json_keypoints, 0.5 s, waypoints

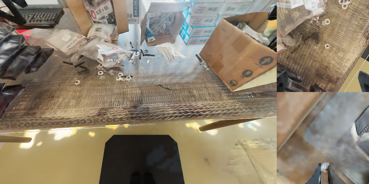R 492 -411 125, 9 14 -99, 81 -58 -1, 9. L 481 290 248, 11 -18 -98, -87 -49 -1, 99. Base. Camera 219 26 332, 50 0 -86, 0 -100 0
{"right": {"points": [481.1, -427.8, 243.5, 480.2, -402.9, 125.2, 503.7, -419.8, 125.0]}, "left": {"points": [468.1, 311.2, 365.9, 429.1, 260.7, 248.1, 532.4, 319.4, 248.7]}, "base": [0.0, 0.0, 0.000]}

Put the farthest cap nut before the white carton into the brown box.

{"right": {"points": [478.9, -429.4, 243.4, 481.9, -406.8, 125.2, 498.2, -418.5, 125.1]}, "left": {"points": [468.0, 310.8, 365.9, 429.0, 260.6, 248.1, 532.4, 319.1, 248.8]}}
